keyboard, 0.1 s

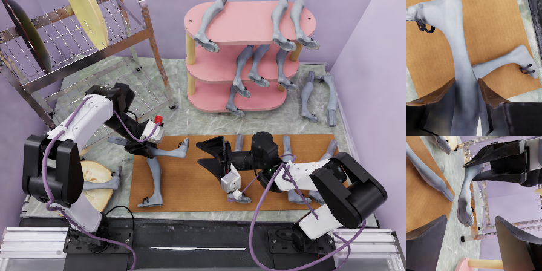R 14 787 406, -99 9 -4, -10 -95 30, 66. L -135 812 428, 69 69 -21, -29 -1 -96, 30. Camera 944, 2 86 52, 100 -3 0

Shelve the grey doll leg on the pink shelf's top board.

L> x30
